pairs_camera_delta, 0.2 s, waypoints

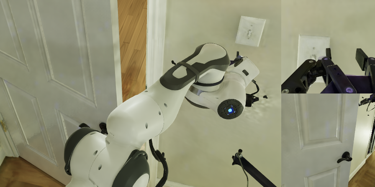R 301 -131 1469, 17 -51 84, -99 -8 15, 48. Camera 1538, 0 -63 -77

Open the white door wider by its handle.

position x=-61 y=+43 z=-12 rotation rx=-11.1 ry=-1.7 rz=-0.8 grip=+1
